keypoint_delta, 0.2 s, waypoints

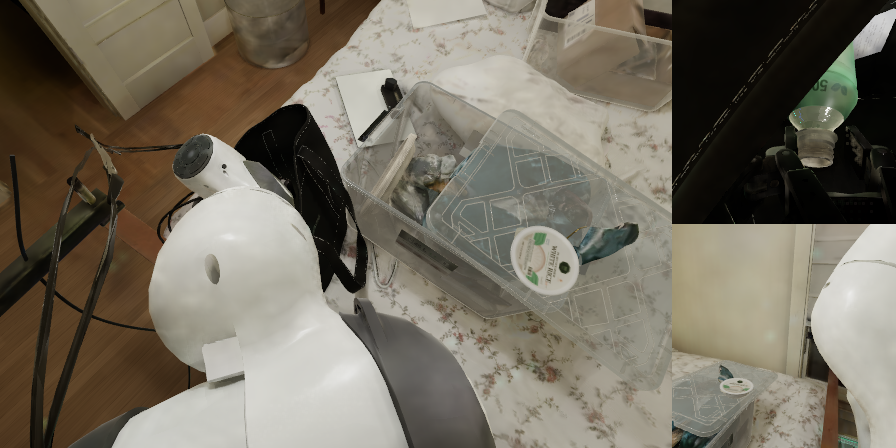R -102 750 355, 26 95 16, 34 -25 91, 40. Camera 965, 0 91 42, 100 0 0

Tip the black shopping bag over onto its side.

R499502500503498505500500497
